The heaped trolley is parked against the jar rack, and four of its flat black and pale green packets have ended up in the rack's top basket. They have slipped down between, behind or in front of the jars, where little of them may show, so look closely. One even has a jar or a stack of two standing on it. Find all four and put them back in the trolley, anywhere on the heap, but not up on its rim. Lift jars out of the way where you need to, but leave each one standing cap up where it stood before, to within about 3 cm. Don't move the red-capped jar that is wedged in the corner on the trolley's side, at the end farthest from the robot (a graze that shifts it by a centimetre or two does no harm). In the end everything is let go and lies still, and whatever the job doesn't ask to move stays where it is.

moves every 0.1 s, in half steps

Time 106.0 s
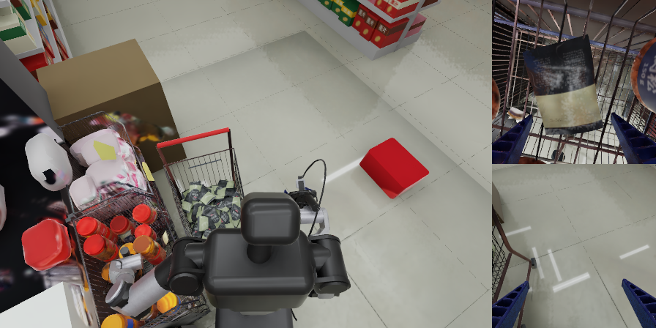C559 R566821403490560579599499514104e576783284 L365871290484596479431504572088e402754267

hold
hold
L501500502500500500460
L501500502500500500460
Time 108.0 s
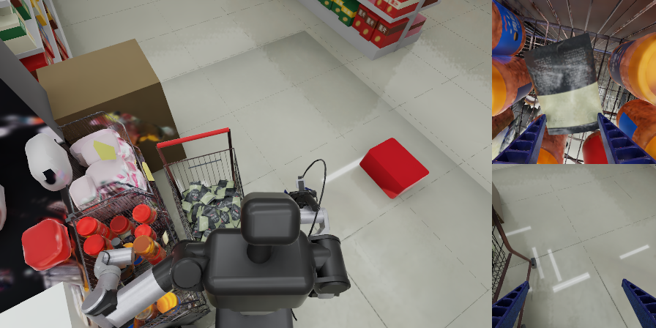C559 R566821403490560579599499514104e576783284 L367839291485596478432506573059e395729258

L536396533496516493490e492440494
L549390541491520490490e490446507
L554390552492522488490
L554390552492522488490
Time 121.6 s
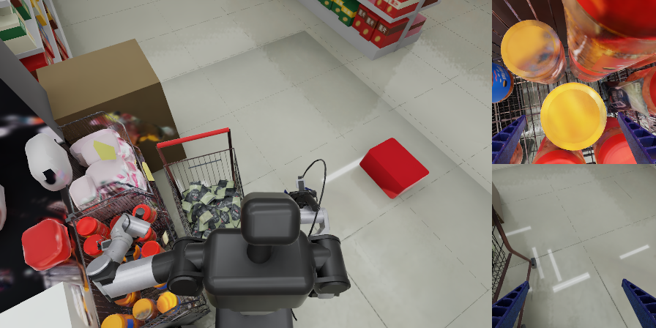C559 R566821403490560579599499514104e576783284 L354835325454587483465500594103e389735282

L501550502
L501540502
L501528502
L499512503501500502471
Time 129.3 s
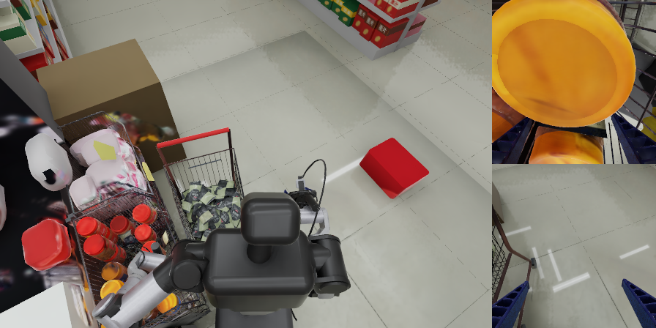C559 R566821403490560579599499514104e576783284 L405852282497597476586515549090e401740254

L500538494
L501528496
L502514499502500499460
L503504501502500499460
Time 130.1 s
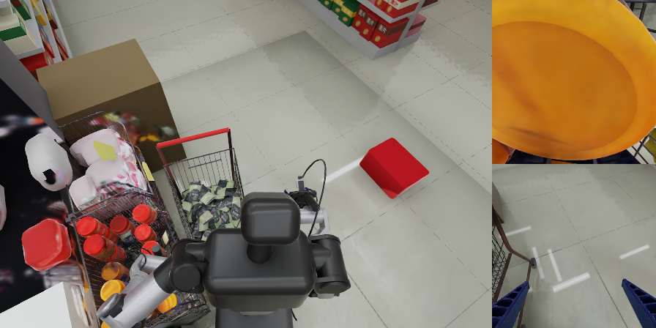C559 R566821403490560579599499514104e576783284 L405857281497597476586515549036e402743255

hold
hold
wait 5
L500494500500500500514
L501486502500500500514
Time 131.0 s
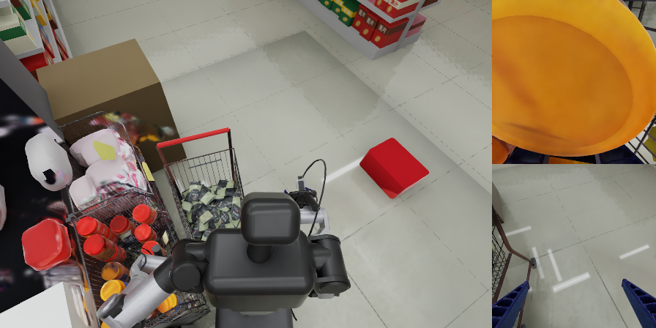C559 R566821403490560579599499514104e576783284 L405856281497597476586515549044e402742254

L499478504500500500523
L498474507500500500516
L499458511500500500522
L500444513500500500515
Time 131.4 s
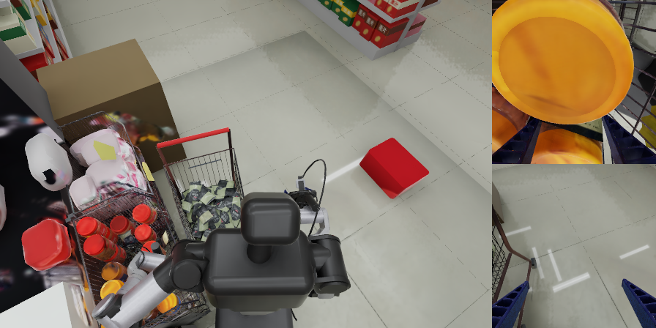C559 R566821403490560579599499514104e576783284 L405851282497597476586515549068e401739254

L500444515500502500519
L502446512500500500512
L501460510502500499511
L500472506502502499506
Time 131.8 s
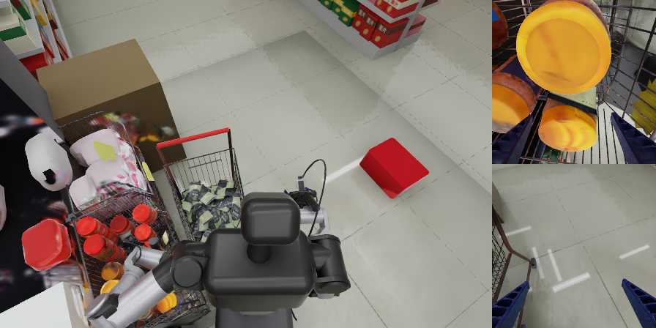C559 R566821403490560579599499514104e576783284 L406840285497597476586515549089e399732254

L499486503
L499496503
hold
hold
L500502500503510495500
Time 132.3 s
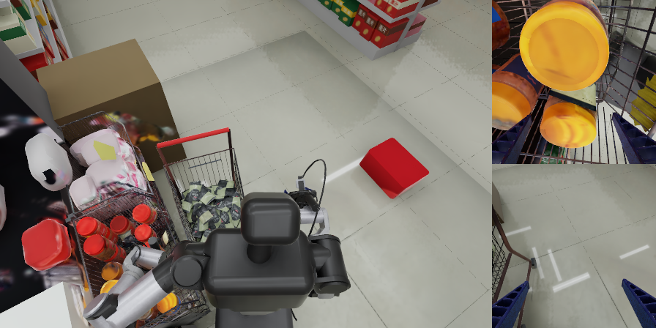C559 R566821403490560579599499514104e576783284 L405838285497597476586515549091e398730254

L499504498505520488500
L497506490507528483500
L497508490509534482500
L496508489508532485500
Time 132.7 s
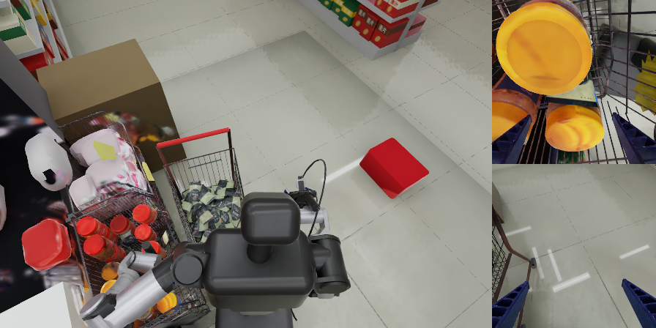C559 R566821403490560579599499514104e576783284 L406840284505598482596500527091e398726253

L497508490508528485500
L499526490505518490500
L500542487501508496500
L506548492
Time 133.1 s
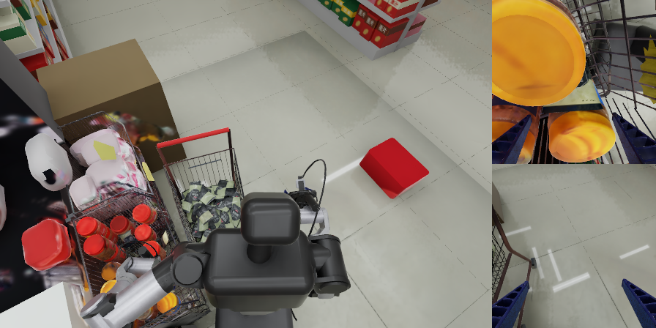C559 R566821403490560579599499514104e576783284 L406846281509598484598493516091e398727253

L503546497
L503542497
L503536497
L502530499
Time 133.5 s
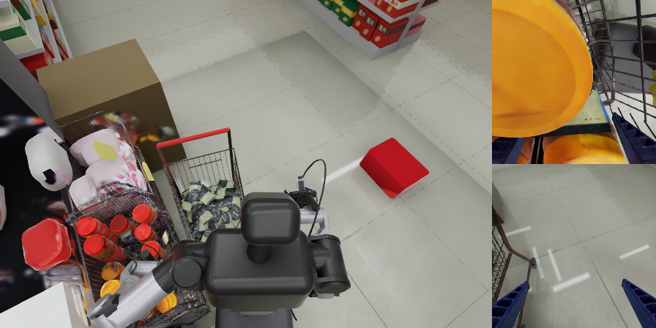C559 R566821403490560579599499514104e576783284 L407854280510598484598493516091e400734253

L502526499
L501514502503500501460
L501504502502500499460
L499500503500500500460
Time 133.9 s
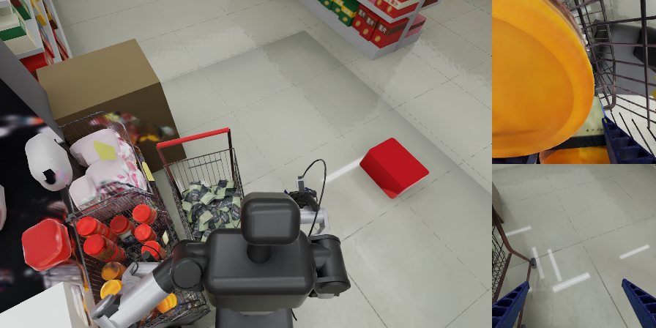C559 R566821403490560579599499514104e576783284 L407856280510598484598493516062e400736253

L498500501500500500473
L499500503500500500474
L499500503500500500474
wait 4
L499474503
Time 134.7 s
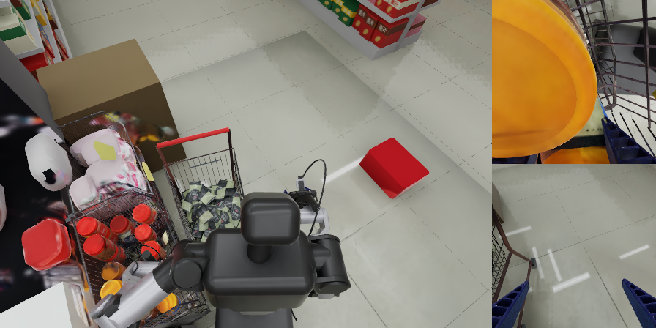C559 R566821403490560579599499514104e576783284 L407856280509598484598493516061e400736253

L497446505
L497422505
L497410503
L495404506
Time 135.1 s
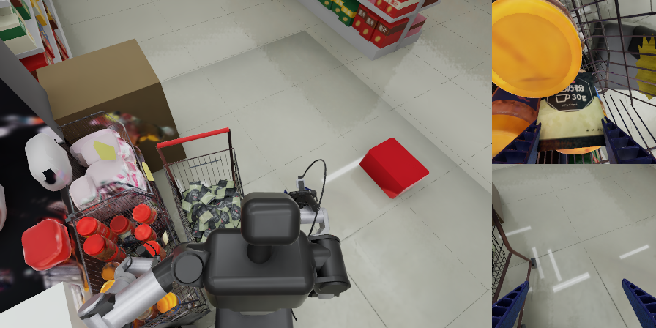C559 R566821403490560579599499514104e576783284 L406839282510598484598493516061e398722253

L495404506
L500416525502500499490
L503426543504500499490
L507454582510500497490
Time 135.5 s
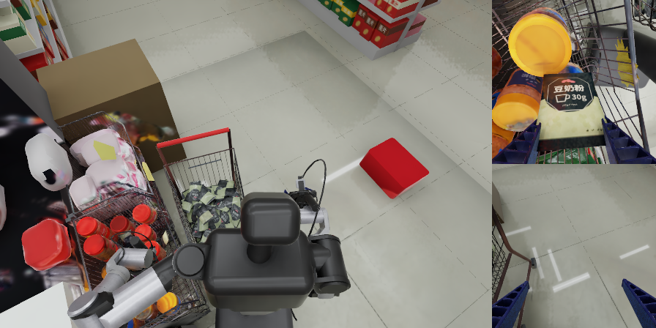C559 R566821403490560579599499514104e576783284 L407823289511598486598491517061e397711254

L512476610513500494490
L514484632517500495490
L516486636515500495490
L517486635518500498490
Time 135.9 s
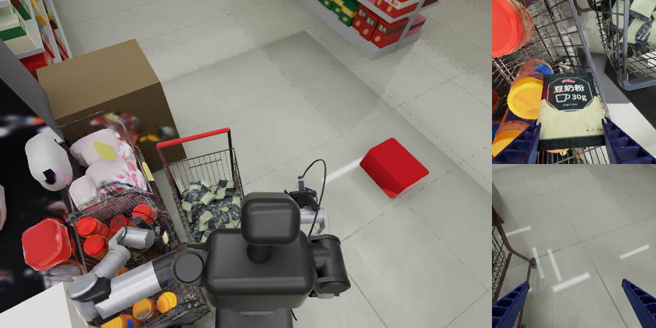C559 R566821403490560579599499514104e576783284 L410819315515599497598486516061e390714267

L516486636521498502490e478520564
L521486634525500505490
L522486636530500509490
L525484633534500514490
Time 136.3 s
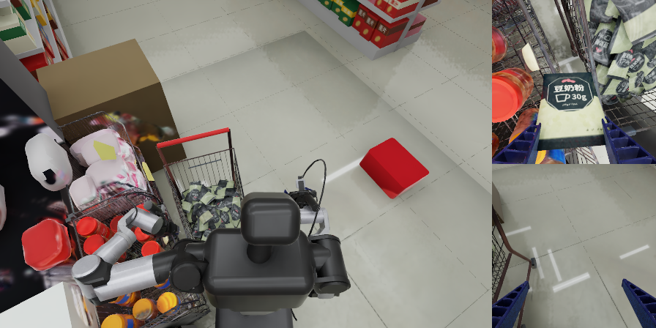C559 R566821403490560579599499514104e576783284 L413817343509598516598489515061e387718280

L529484631535498516490
L533482632535500518490
L533482632536500520490
L543492629539500517490
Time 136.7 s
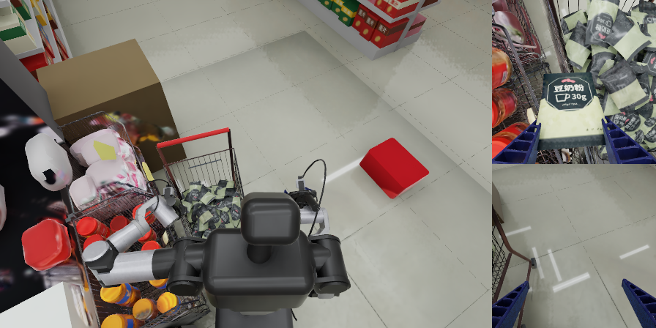C559 R566821403490560579599499514104e576783284 L418814371494591542599500516061e388729293

L552502624540500515490
L567536598540498513490
L580562580542500508490
L582584546534502502490
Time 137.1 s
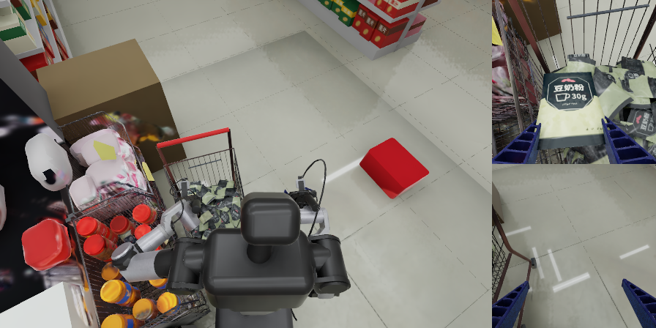C559 R566821403490560579599499514104e576783284 L431821392486572568599504516061e399756297

L570590530528502502490
L546588513517500501490
L526584502508500499490
L508560499
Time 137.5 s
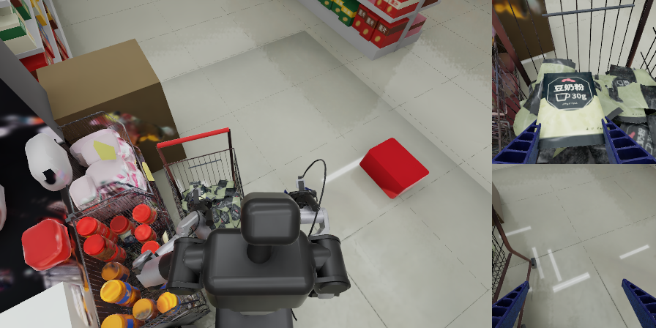C559 R566821403490560579599499514104e576783284 L440837396486563577599502516061e411770294

L502546493
L499520498500500500524
L501508496498500501524
L501502497500500500519
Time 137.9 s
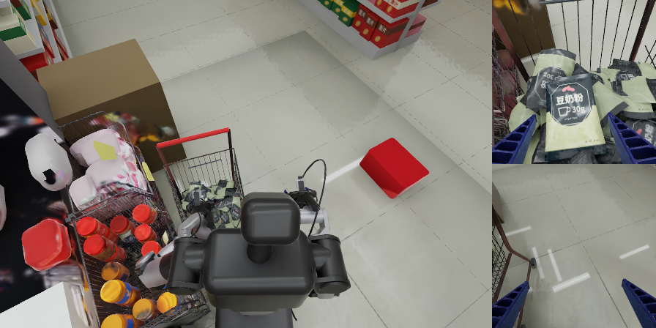C559 R566821403490560579599499514104e576783284 L440841395486563576599503516080e413772293

hold
hold
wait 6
L502476487500500500506
L505454475500500500506
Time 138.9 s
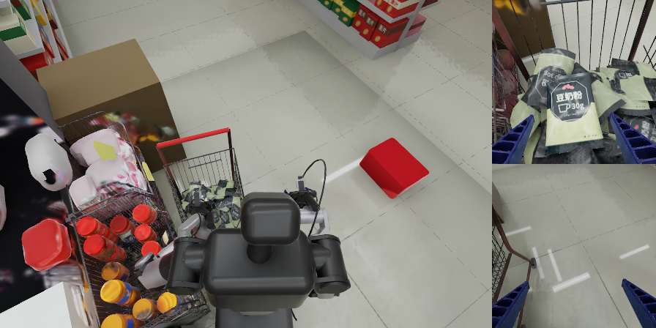C559 R566821403490560579599499514104e576783284 L440838393486563576599502516087e412771291

L491436457499492496508
L472432439497484490506
L450442428495474485500
L434452424494464481500
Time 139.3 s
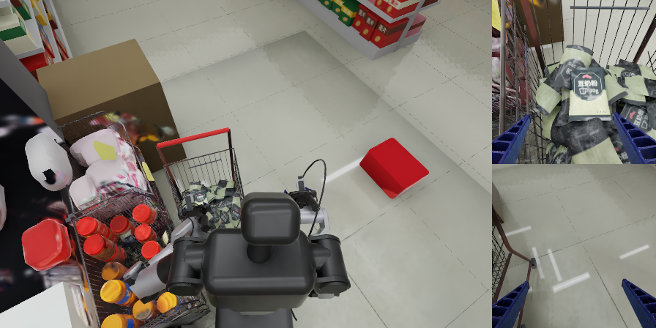C559 R566821403490560579599499514104e576783284 L434827382481566573596497528093e407766283

L435472434493458479500
L445486446493456477500
L453498456490454476500
L455502464491454478500
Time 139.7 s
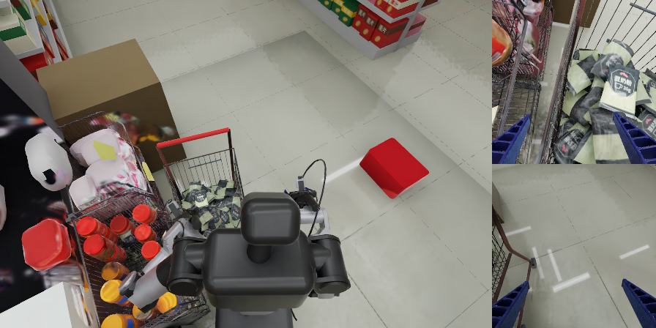C559 R566821403490560579599499514104e576783284 L421825369470576558577483561093e407763274

L459508471491454478500
L462512472491454478500e526524496
L463514476491454480500e527526500
L465514475493454477500
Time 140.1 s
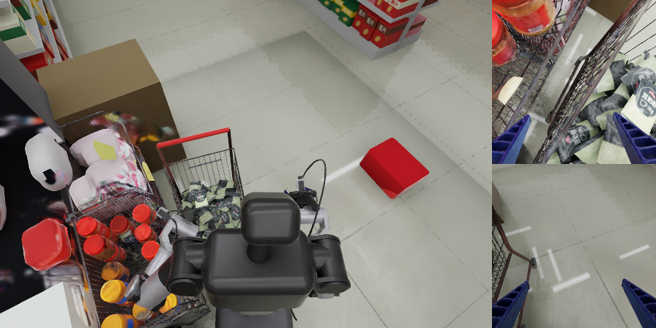C559 R566821403490560579599499514104e576783284 L414828362467585542549478584093e412767274

L464514478493454477500
L462516479491452478500
L464516478491454478500
L464514478491454478500
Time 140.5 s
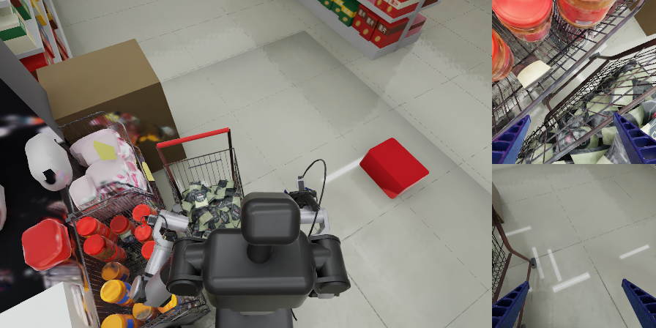C559 R566821403490560579599499514104e576783284 L407832357471593524513479597093e414770276

L463514476491452478500
L466514477491454478500
L466516477491454478500
L466516477491452478500
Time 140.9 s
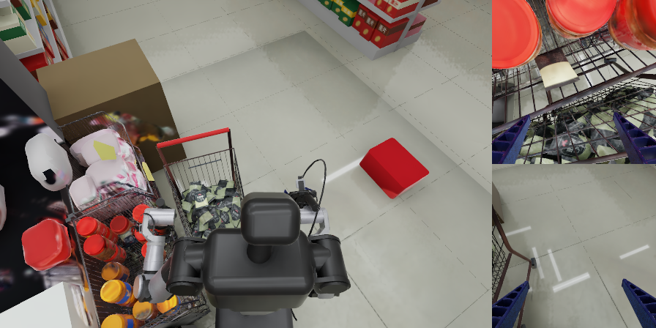C559 R566821403490560579599499514104e576783284 L400836351481598509477487596093e415772280

L471514480491458480500e480488515
L474512483495464483500e474482510
L477506488495478491500
L487504493498486492500
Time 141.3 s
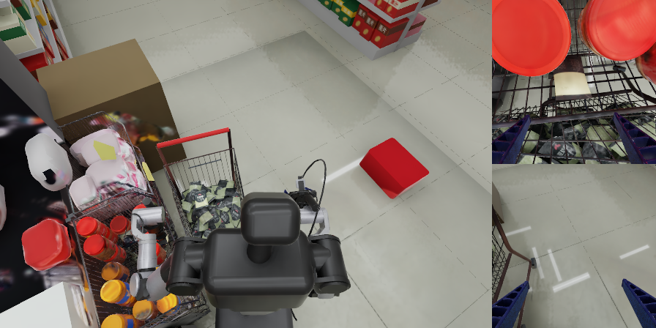C559 R566821403490560579599499514104e576783284 L396838347491600501455495589093e412770282

L494500502501494496500
Le487490500
L501498504e489490499
hold
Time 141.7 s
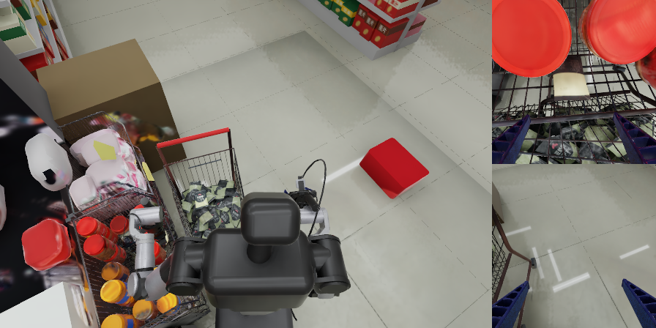C559 R566821403490560579599499514104e576783284 L395838347492600501453495588093e411769282

hold
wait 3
L498522501
L496546501
L497566499
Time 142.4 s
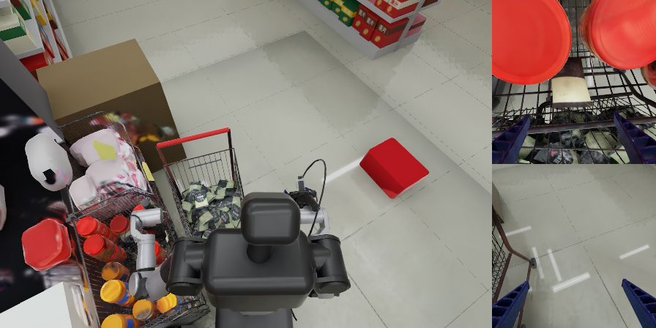C559 R566821403490560579599499514104e576783284 L394843347492600501453495588093e412770282

L496572501
L497566499e506508513
L497556499
L496542499
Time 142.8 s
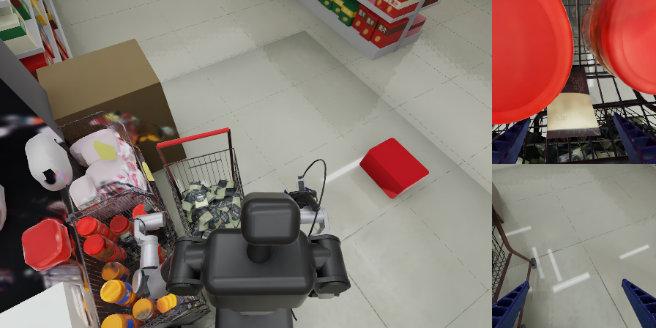C559 R566821403490560579599499514104e576783284 L393857347492600501453495588093e414772284

L498532501
L499516503500500500460
L501504502500500500460
L501500504500500500460
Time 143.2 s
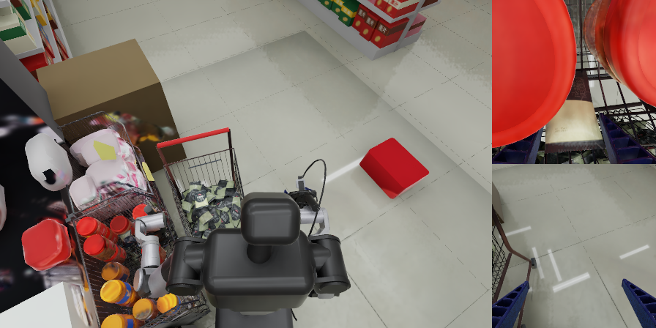C559 R566821403490560579599499514104e576783284 L393860347492600501453495588056e415772285

L501500504500500500473
L501500502500500500485
L501500502500500500486
L501500502500500500486
L501500502500500500486
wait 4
L500476500
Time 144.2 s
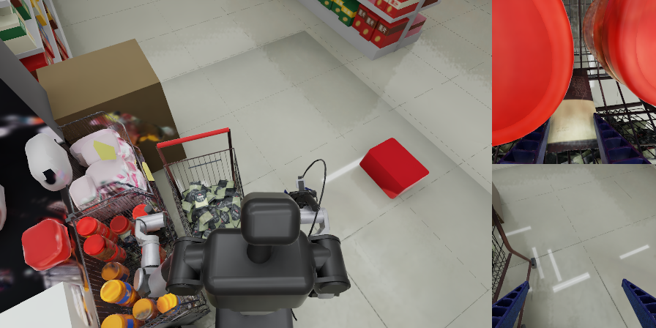C559 R566821403490560579599499514104e576783284 L394859347492600501453496588049e414772285

L500450500
L498428501
L500416500
L515412514504500499490
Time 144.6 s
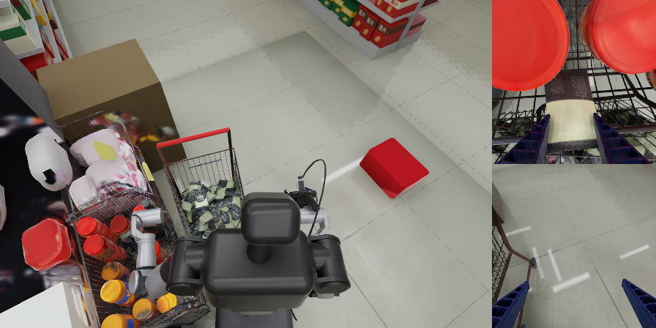C559 R566821403490560579599499514104e576783284 L395844348493600501453496588049e411769284

L529412526508500498490
L550414545513502496490
L565416561516502497490e479482519
L573418565517502495490e473478527
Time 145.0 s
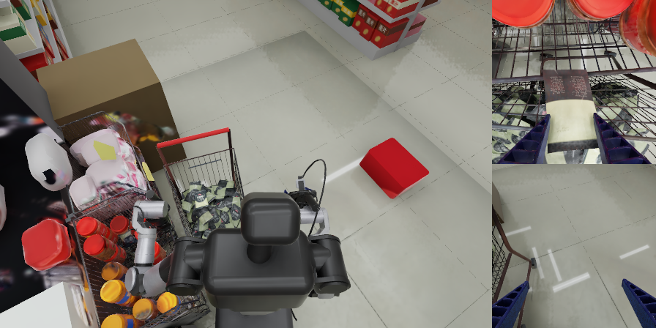C559 R566821403490560579599499514104e576783284 L406827358496599510452489587049e408767287

L572418561515504495490
L573422565514502498490
L575426571514502498490e486482563
L573458578506502505490e487474590
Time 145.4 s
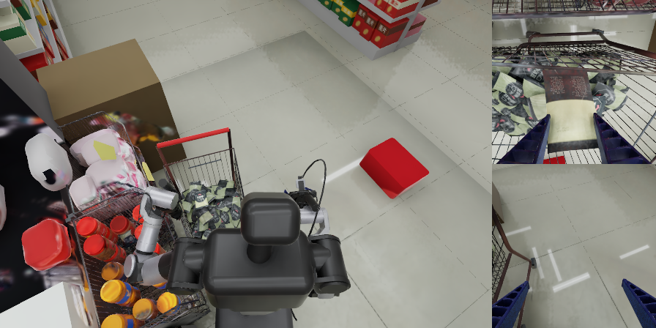C559 R566821403490560579599499514104e576783284 L421812372498598519452483586049e407765300

L566488582495502512490
L558530584481500519490
L551558587472498525490
L542570573472498525490e570468629
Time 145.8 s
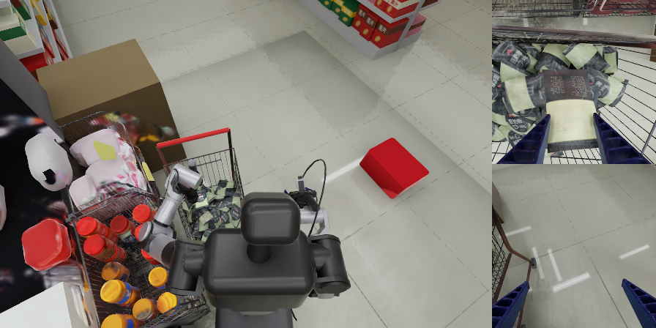C559 R566821403490560579599499514104e576783284 L433819390484598506454487588049e416762325

L531570559476498522490e571464605
L511568536484498516490
L506564519490500507490
L497550505495500504490
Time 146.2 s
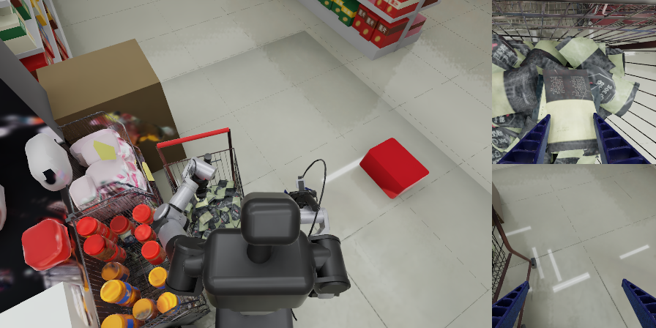C559 R566821403490560579599499514104e576783284 L437832397475597496454492588049e427758339

L498534501
L497518497500500500524
L498508494498500501524e494494502
L499504496498500501518e495492504
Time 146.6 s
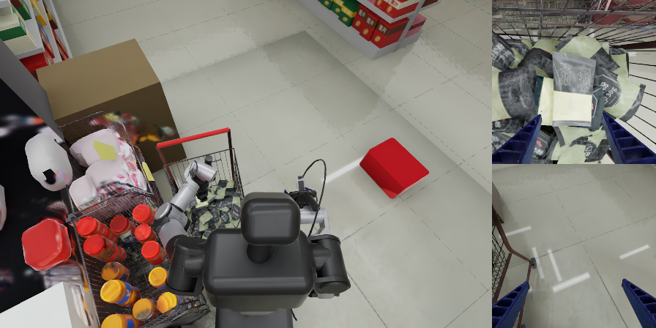C559 R566821403490560579599499514104e576783284 L437835397475597495454492589070e428759339

hold
hold
hold
hold
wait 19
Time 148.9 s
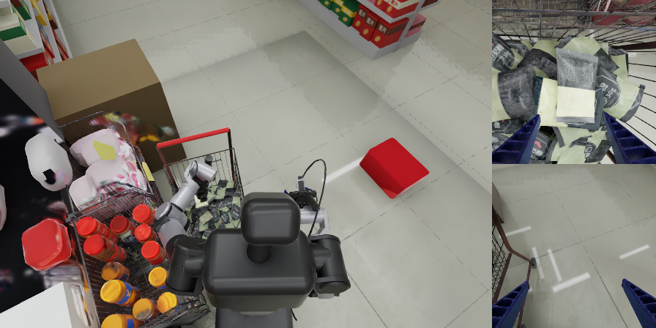C559 R566821403490560579599499514104e576783284 L437835397474597495454492589072e428758339

hold
hold
hold
hold
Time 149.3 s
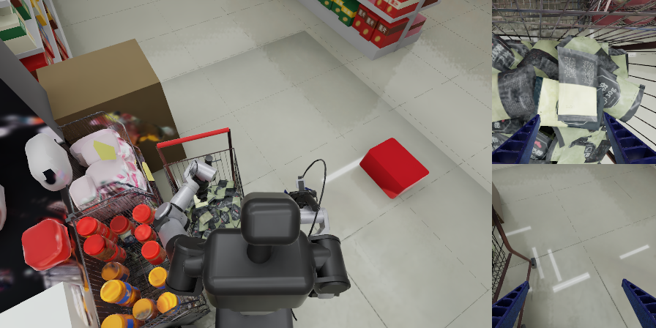C559 R566821403490560579599499514104e576783284 L437835397474597495454492589072e428758339

hold
hold
hold
hold
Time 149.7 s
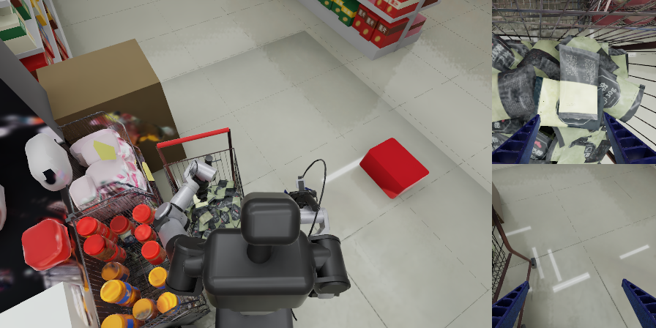C559 R566821403490560579599499514104e576783284 L437835397474597495454492589072e428758340

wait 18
L503472501
L507446502
L501432502504494499500
L489434493503490497500
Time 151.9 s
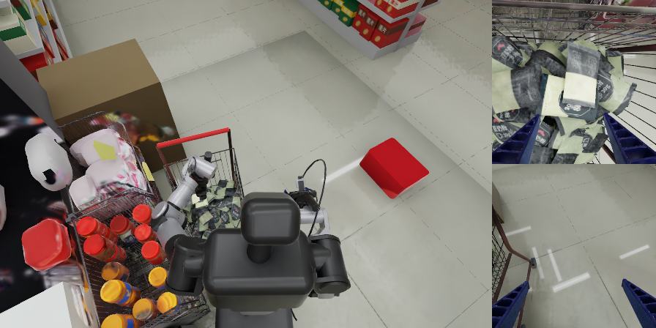C559 R566821403490560579599499514104e576783284 L436825396475597494451492587072e424755339

L449454470501476496500e436472478
L420474452500466494500e418470459
L392482438501460496500
L393482433502454493500
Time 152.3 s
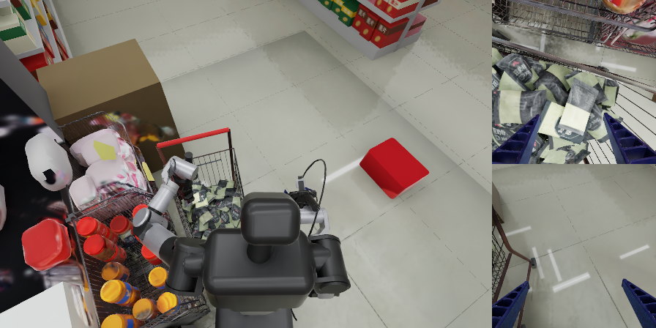C559 R566821403490560579599499514104e576783284 L419819385482598489430495571072e409750330

L388482432502452493500
L388482432502454493500e427452427
L385482434503452495495e431440427
L381484435503450497495
